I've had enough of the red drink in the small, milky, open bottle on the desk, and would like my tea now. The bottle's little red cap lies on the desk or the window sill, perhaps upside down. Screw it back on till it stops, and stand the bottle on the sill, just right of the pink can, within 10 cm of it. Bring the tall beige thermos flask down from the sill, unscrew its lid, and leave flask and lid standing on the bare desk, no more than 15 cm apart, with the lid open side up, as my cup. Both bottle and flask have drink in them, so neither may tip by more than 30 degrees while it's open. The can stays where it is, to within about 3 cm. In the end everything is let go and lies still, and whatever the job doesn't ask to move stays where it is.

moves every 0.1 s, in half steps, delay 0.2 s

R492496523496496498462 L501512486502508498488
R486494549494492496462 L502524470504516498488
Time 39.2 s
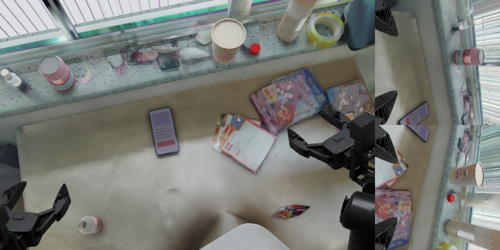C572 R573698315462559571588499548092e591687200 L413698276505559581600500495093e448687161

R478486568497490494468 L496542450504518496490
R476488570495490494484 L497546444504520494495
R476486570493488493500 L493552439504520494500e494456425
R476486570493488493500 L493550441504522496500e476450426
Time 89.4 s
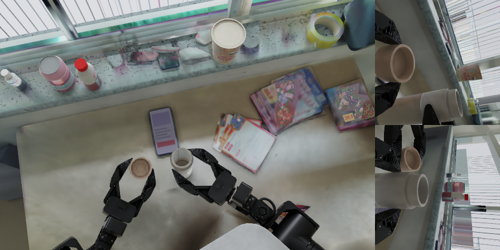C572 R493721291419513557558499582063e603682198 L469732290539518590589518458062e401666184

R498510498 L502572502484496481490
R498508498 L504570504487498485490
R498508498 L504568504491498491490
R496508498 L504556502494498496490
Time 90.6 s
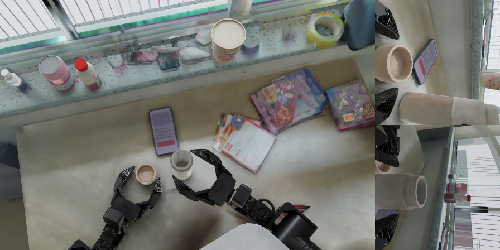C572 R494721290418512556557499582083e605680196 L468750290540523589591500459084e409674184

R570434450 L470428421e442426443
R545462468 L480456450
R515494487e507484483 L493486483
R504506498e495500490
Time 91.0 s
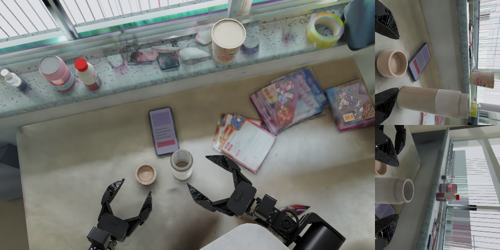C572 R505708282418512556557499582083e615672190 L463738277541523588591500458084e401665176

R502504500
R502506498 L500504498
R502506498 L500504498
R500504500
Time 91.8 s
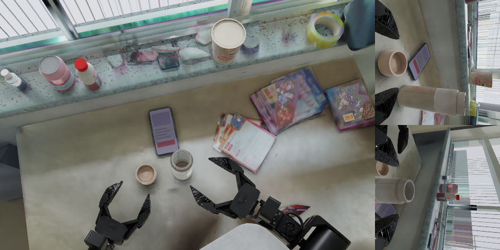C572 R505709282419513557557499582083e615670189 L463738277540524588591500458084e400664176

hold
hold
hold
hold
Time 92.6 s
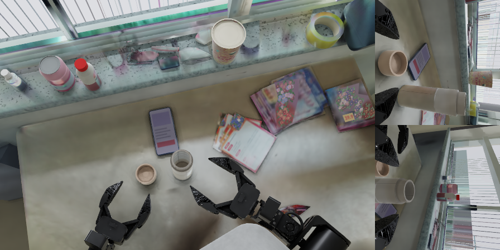C572 R505709282419513557557499582083e615670189 L463738277540524588591500458084e400664176

hold
hold
hold
hold
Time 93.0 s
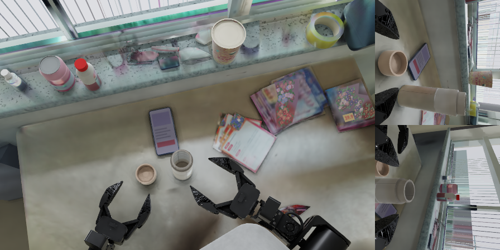C572 R505709282419513557557499582083e615670189 L463738277540524588591500458084e400664176

done
